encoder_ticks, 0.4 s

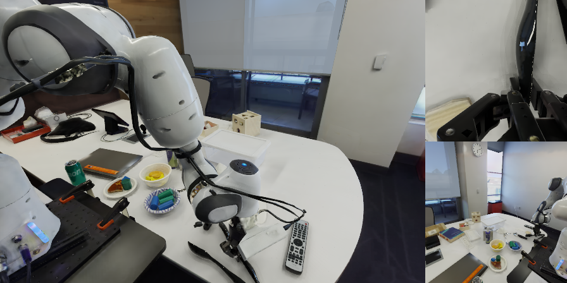R joints -64 55 7 -111 -21 165 -99, 327 -458 15, -1 0 -100, -85 53 1, 18. Camera -60 -619 642, 75 47 -46, 51 -86 -4
1319,2677,2128,790,1808,3920,923,18

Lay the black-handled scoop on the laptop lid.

1313,2636,2136,762,1815,3906,927,24
